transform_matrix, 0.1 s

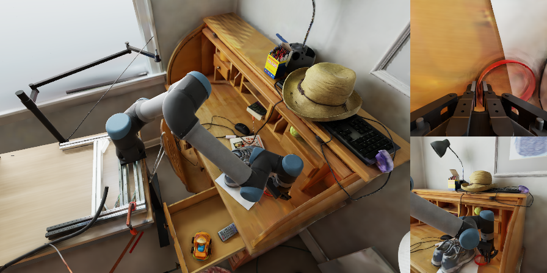R 592 -516 198, 7 0 -100, -8 100 0, 7. Camera 113 -748 1139, 25 58 -78, 92 -40 0
matrix: -0.994 -0.081 0.066 0.592 -0.081 0.997 0.003 -0.516 -0.066 -0.002 -0.998 0.198; gripper: 0.007

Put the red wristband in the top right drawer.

matrix: -0.995 -0.081 0.065 0.589 -0.081 0.997 0.006 -0.517 -0.066 0.001 -0.998 0.228; gripper: 0.000
